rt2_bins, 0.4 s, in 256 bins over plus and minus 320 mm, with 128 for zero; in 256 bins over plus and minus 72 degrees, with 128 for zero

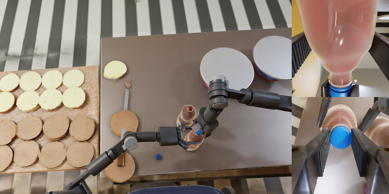R 344 -188 285, 0 0 -100, 90 44 0, 26. L 343 -197 218, 2 -98 -18, 100 2 0, 64. Camera 67 58 1326, 41 -1 -91, -5 -100 -1

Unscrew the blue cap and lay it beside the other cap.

0 128 128 128 129 128 213 255 128 128 128 128 128 128 179
